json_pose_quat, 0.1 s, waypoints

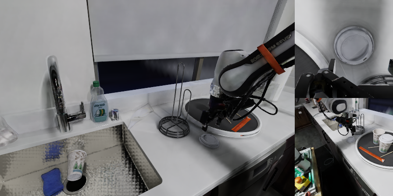R 522 67 77, 1 0 -100, -11 99 0, 84. Camera 135 556 462, 84 -36 -41, -37 -93 4
{"arm": {"position": [0.522, 0.067, 0.077], "rotation": [0.003, -0.057, 0.998, 0.000], "gripper": 0.084}}

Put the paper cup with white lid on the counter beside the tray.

{"arm": {"position": [0.518, 0.064, 0.083], "rotation": [-0.004, -0.058, 0.998, 0.001]}}
